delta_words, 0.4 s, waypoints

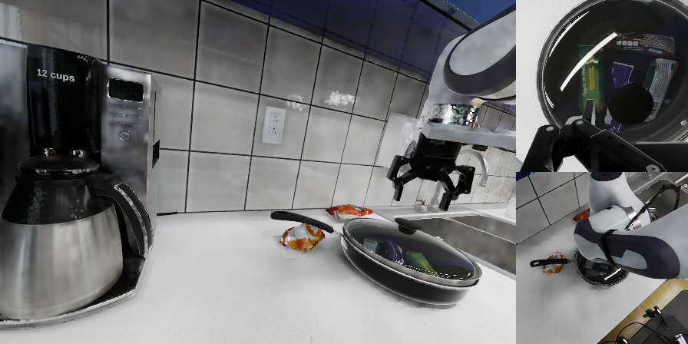R 387 119 448, 0 100 0, -95 0 30, 87. Camera 297, 3 20 98, 99 -14 0

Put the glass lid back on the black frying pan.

done
